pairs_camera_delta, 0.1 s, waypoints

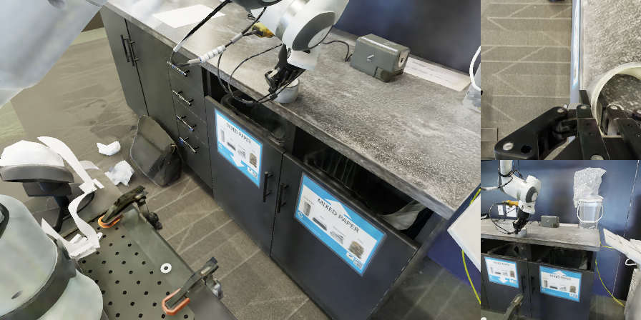R 99 -205 882, -28 45 85, 77 -42 47, 12. Camera 480, 0 -74 -68

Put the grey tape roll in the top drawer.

position x=+3 y=+2 z=+10 rotation rx=+0.2 ry=+0.6 rz=-0.3 grip=-12
